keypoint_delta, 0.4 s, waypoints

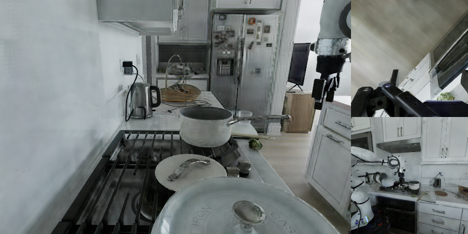R 501 178 698, 13 99 8, -78 15 -60, 84. Camera 391, 0 31 95, 100 -1 0

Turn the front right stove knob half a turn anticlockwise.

R426483459487512429480491560
